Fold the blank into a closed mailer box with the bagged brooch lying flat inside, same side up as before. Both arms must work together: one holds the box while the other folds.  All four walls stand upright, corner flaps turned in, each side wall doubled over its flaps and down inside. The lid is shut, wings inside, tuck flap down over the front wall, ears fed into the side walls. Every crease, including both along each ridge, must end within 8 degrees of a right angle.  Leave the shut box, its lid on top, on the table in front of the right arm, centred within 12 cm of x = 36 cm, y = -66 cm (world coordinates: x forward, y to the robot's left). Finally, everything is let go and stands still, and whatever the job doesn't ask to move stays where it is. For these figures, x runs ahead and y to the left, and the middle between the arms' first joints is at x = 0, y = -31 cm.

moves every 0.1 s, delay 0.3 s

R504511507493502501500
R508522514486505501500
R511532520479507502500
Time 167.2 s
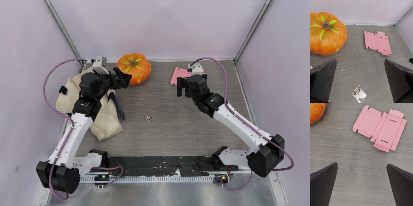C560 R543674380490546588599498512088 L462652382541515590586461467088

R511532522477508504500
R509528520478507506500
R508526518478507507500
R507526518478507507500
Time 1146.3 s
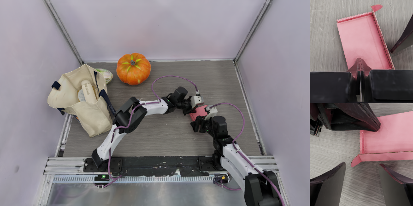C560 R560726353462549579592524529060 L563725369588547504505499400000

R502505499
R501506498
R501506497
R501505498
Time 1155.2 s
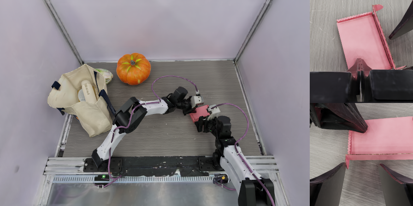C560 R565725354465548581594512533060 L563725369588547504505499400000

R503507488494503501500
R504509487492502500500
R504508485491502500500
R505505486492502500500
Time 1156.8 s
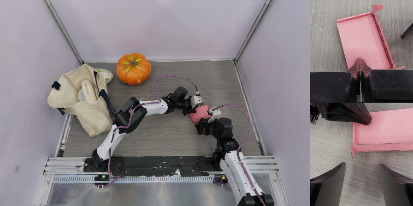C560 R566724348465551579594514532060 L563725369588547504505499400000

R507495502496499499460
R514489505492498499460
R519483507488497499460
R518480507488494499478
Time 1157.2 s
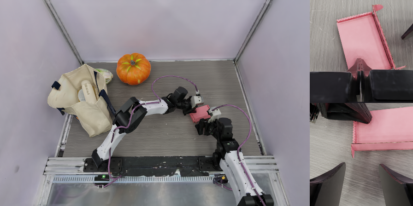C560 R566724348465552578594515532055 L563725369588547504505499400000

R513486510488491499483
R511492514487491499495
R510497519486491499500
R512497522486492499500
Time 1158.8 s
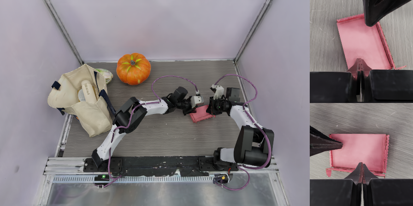C560 R576720368462576553592523533000 L563725369588547504505499400000

R499514497
R499512495
R499509495
R499508495
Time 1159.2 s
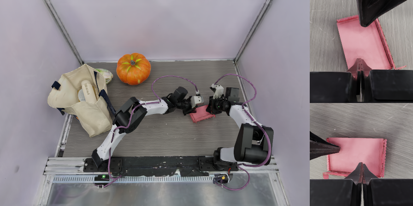C560 R577721370462575554592522534000 L563725369588547504505499400000

R498508494
R498508494
R498507494
R499503497
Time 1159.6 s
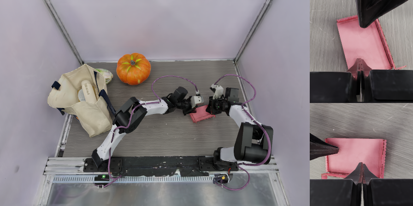C560 R577721370463575554592521534000 L563725369588547504505499400000

hold
hold
hold
hold
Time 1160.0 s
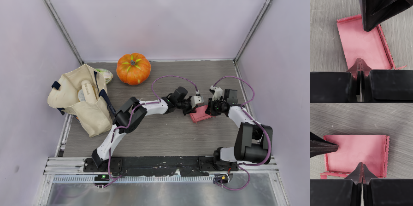C560 R576724368463576553592522532000 L563725369588547504505499400000

hold
R501499498
R501499495
R502499493
R503499491
R505498490502500501500
R505499489
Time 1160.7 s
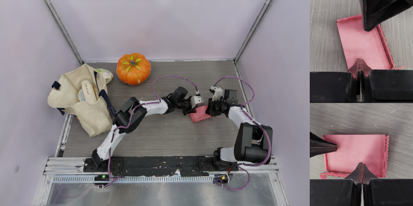C560 R576724368464576553592522532000 L563725369588547504505499400000

R505500488503500502500
R503499489505499503500
R502500489507499504500
R502498491509499504500
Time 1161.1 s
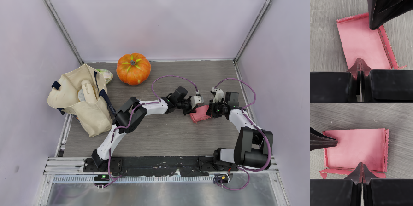C560 R577724365465576555593521531000 L563725369588547504505499400000

R501496497508498503500
R500496498510498504500
R500496499512498504500
R500498496513499505500
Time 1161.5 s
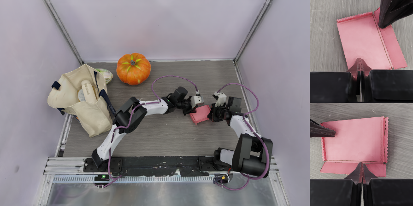C560 R579725360465572560593521529000 L563725369588547504505499400000

R500497497515500505500
R499495501513499505500
R499494503511498504500
R499493505507498503500
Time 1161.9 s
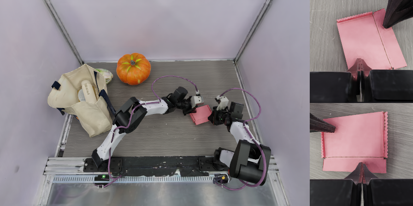C560 R580726358464565567593522529000 L563725369588547504505499400000

R498493505505498503500
R498495503504498502500
R498496502503498502500
R498497501502498502500
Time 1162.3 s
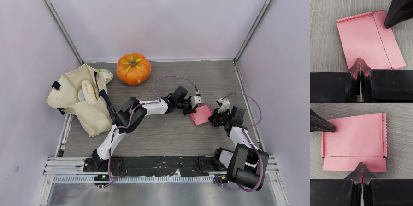C560 R580725358463560571593521531000 L563725369588547504505499400000

R499497501
R499498501
hold
hold
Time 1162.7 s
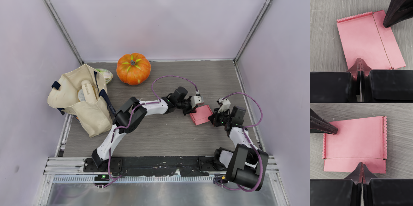C560 R579725359462558572592521532000 L563725369588547504505499400000

hold
hold
hold
hold
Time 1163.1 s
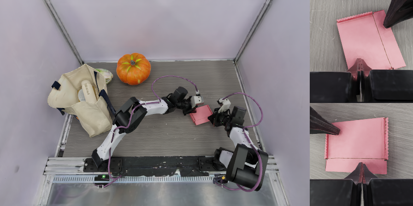C560 R579724359460557572592522533000 L563725369588547504505499400000

hold
hold
R501500501501501500500
R501501500502501500500
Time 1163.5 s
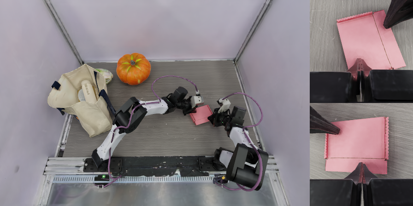C560 R579725359460557572592522533000 L563725369588547504505499400000

R501502500503501500500
R500504498503501500500
R499506496503501500500
R498505496
R499504497503501500500
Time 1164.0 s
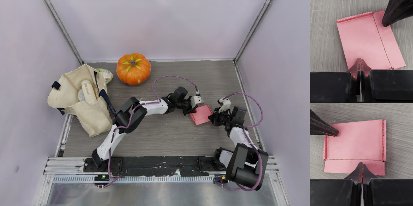C560 R580724360461556573592521533000 L563725369588547504505499400000

R499503498503501500500
R499504498
R499504497
R499504498502501501500
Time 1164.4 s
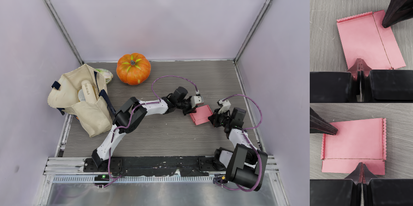C560 R580725359462554575592519533000 L563725369588547504505499400000

R498505497
R498505496
R498504496
R498503496
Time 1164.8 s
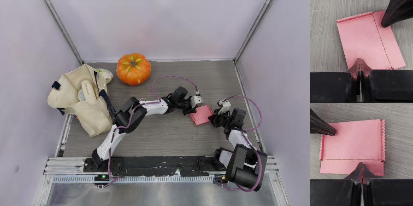C560 R580726360463553576593517534000 L563725369588547504505499400000

R497504496
R497504496
R498502497
hold
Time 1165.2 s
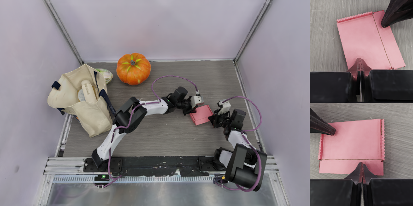C560 R580726359463552577593517533000 L563725369588547504505499400000

hold
hold
hold
hold
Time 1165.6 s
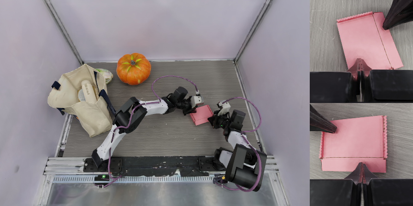C560 R580727359462552577593518533000 L563725369588547504505499400000

hold
R500502500
R500503500500500499500
R500504500
R500504501
R501504502501500498500
R501504502
R501504502501500497500
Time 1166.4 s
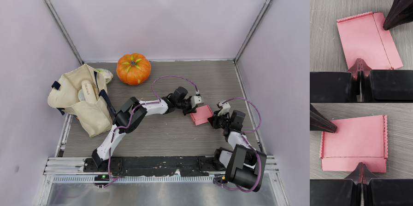C560 R579727358462552577593519533000 L563725369588547504505499400000

R501504502501500496500
R501503503501500497500
R502503502500501497500
R503502502500501497500
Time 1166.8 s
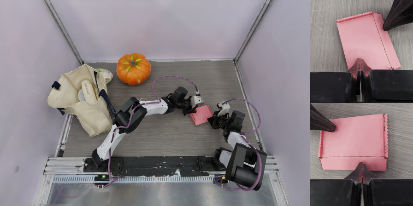C560 R579728358462552577593518533000 L563725369588547504505499400000

R503502502500501497500
R503502502500501497500
R503502502
R502501501
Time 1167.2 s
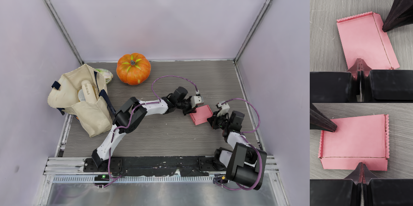C560 R579728358462551577592518534000 L563725369588547504505499400000

hold
hold
hold
hold
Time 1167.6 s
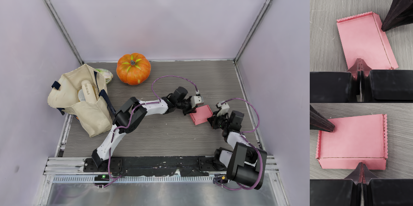C560 R579729359464552577593516533000 L563725369588547504505499400000

hold
R500500501
R499501501
R499502501
R499503501
R500503501
R500504501
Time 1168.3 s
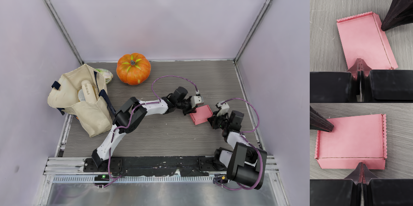C560 R580729359464552577593515533000 L563725369588547504505499400000

R500503501
R499503501
R499502500
hold
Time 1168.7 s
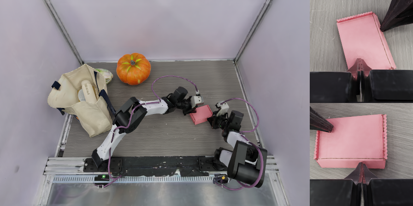C560 R580729359464552577593515533000 L563725369588547504505499400000

hold
hold
R500502500
R500503501
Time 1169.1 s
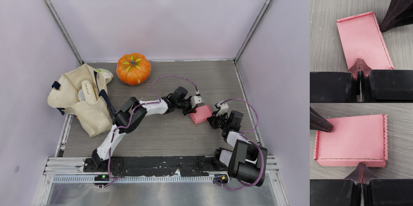C560 R579730359464552577593515534000 L563725369588547504505499400000

R500503501
R499502501
R499500502
R499500502
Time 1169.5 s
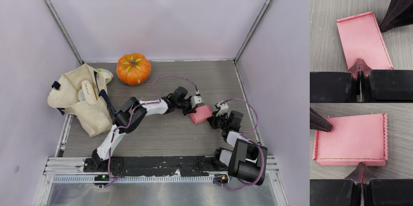C560 R579731359464553577593515533000 L563725369588547504505499400000

hold
R500501502
hold
hold
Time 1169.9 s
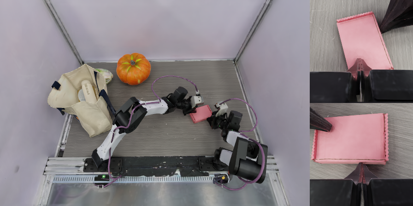C560 R579731360464553577593514534000 L563725369588547504505499400000

hold
R499499501
hold
R499499501
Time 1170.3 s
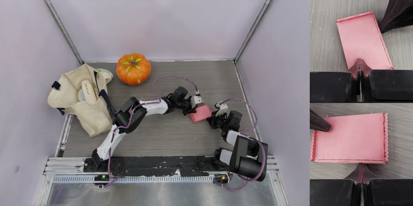C560 R579731360464553577593514534000 L563725369588547504505499400000

hold
hold
hold
hold
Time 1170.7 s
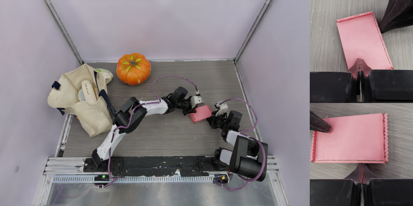C560 R579731360464553577593515533000 L563725369588547504505499400000

R500499500
R501499498
R501499497
R502498495
R502496491
R501493487498499500500
R499496487497499500500
R497502487495498501500
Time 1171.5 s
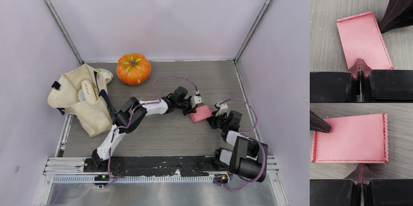C560 R579731360465552578593515533000 L563725369588547504505499400000

R497506490494498501500
R498507491495499501500
R499505494496499501500
R500503496
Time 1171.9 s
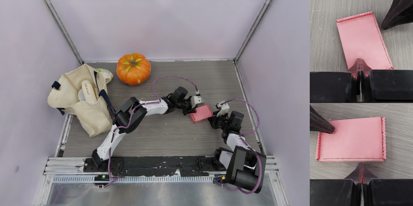C560 R580728358465551578594514532000 L563726369588547504505499400000

R500502497
hold
hold
R501497502
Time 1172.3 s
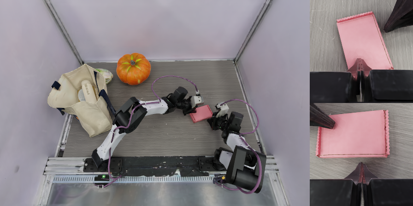C560 R579730357465554577593515532000 L563726369588547504505499400000

R501497503
R501496503
R501496503
R501497503
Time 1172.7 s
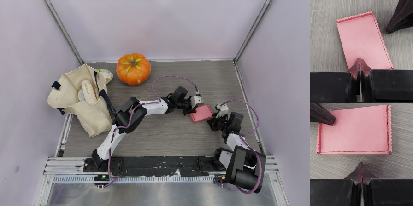C560 R579730356464555576593516533000 L563726369588547504505499400000

R501498502
hold
hold
L500498500
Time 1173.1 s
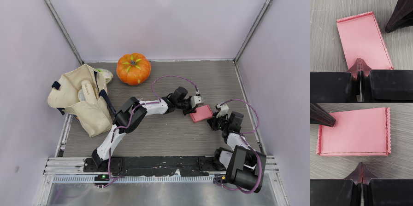C560 R579730357464554576593516533000 L563726369588547504505499400000

L500496500
L500495500
L500494500
L500491499
L500489500
L500486500
L499484500
L500478500
L500472500
L502465501
L503459503
L505459504503500496500
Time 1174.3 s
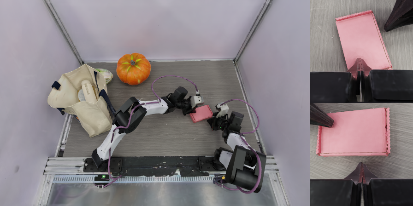C560 R579730357464554576593516533000 L562725368588548503505498400000

L507459506504500494500
L509459507505500493500
L511459508506500492500
L511459508506500491500
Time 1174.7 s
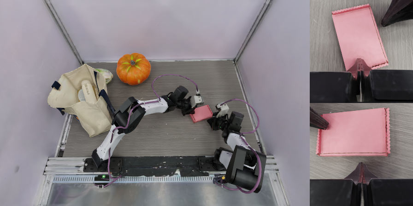C560 R579730357464554576593516533000 L560726367585553501505494400000

L512459509507500491500
L512459509507500491500
L512462508507500491500
L509470507505500492500
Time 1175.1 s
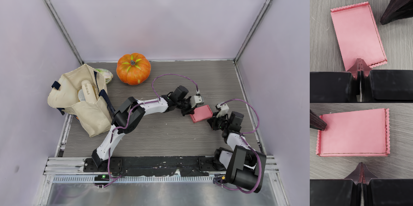C560 R579730357464554576593515533000 L559725367584554501505493400000

L506485504503500495500
L504499503
L502507500
L501509500
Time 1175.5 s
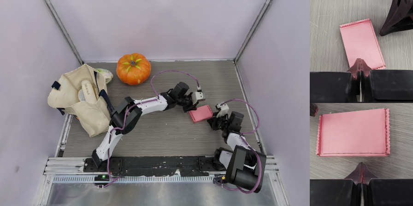C560 R579730357464554576593515533000 L562714369588548504505499400000

L500509499
L500510499
L499510499
L499510498
